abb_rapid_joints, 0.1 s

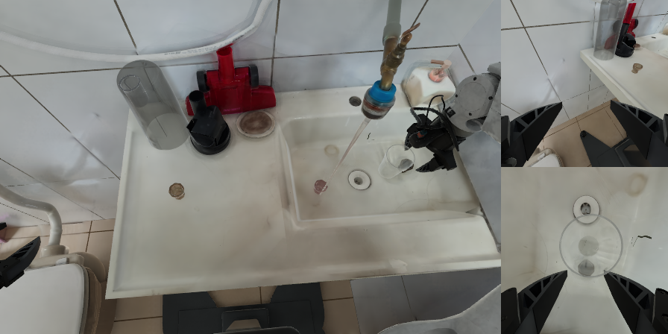R joints -138 41 94 -70 39 -23 58, 422 -486 -24, -1 7 -100, 98 18 1, 60. L joints 131 -63 -166 -128 -16 48 -83, 257 407 94, 74 -33 -59, -41 -91 0, 90. Camera 109 -27 629, 44 -3 -90, -7 -100 0
T_ROB_R: MoveAbsJ [-138.2,40.6,93.9,-69.6,39.1,-23.0,58.2], vmax, fine, tool0;
T_ROB_R: g_MoveTo 60.2;
T_ROB_L: MoveAbsJ [130.9,-62.7,-166.1,-128.4,-16.3,48.5,-82.6], vmax, fine, tool0;
T_ROB_L: g_MoveTo 89.8;

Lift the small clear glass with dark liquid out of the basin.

T_ROB_R: MoveAbsJ [-138.9,40.7,93.9,-69.3,39.0,-23.1,57.8], vmax, fine, tool0;
T_ROB_R: g_MoveTo 60.4;
